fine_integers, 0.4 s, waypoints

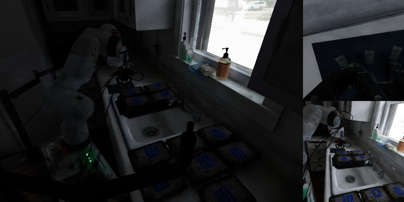R 523 440 28, -1 1 -100, -88 48 1, 34. Camera -92 -675 673, 54 66 -53, 78 -63 0
52277,44044,2773,16015,-26993,-126,3366

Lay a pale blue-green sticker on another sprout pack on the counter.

52197,44056,876,15573,-27252,-126,3390
